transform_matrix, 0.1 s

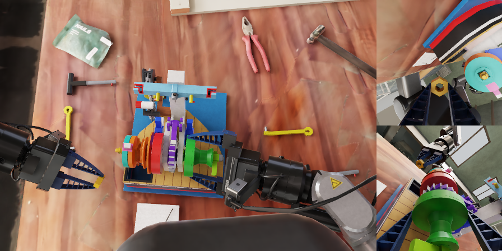R 314 -29 136, 35 92 -16, 64 -11 76, 90. L 283 188 112, -28 -81 -52, 63 -56 53, 28. Camera 134 -7 775, 37 -3 -93, -7 -100 0
right matrix: -0.685 0.639 0.350 0.314 0.368 -0.111 0.923 -0.029 0.628 0.762 -0.159 0.136; gripper: 0.090
left matrix: 0.725 0.630 -0.276 0.283 0.183 -0.564 -0.805 0.188 -0.663 0.534 -0.525 0.112; gripper: 0.028

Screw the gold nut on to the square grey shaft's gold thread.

right matrix: -0.685 0.639 0.350 0.314 0.368 -0.111 0.923 -0.029 0.628 0.761 -0.160 0.136; gripper: 0.074
left matrix: 0.489 0.844 -0.221 0.305 0.309 -0.404 -0.861 0.182 -0.816 0.353 -0.458 0.121; gripper: 0.012
